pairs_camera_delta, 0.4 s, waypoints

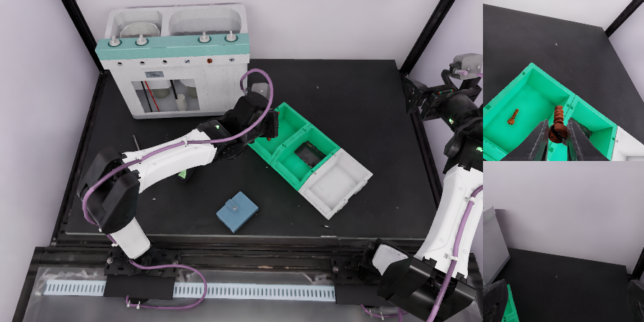R 400 -177 717, -22 -75 62, 97 -19 11, 86. L 82 -121 894, 51 -36 78, 85 9 -52, 13. Camera 955, -1 -47 -88

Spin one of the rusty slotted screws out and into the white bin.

R: position x=+0 y=+0 z=+0 rotation rx=-0.1 ry=-0.1 rz=+0.0 grip=+1 | L: position x=+120 y=+104 z=+6 rotation rx=-4.9 ry=-7.9 rz=+28.8 grip=-13
